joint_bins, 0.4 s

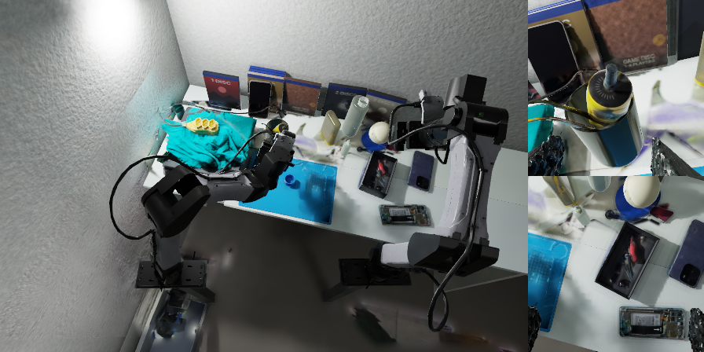R joints -14 78 99 -84 -7 -13, 279 -359 307, 46 1 -89, -1 -100 -2, 94. L joints -52 108 59 26 -38 1, 387 -23 145, 93 -21 -32, -29 -92 -25, 56. Camera -160 31 946, 47 -1 -88, -1 -100 0

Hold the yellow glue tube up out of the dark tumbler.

128 128 128 128 128 128 255 128 128 127 130 129 129 148
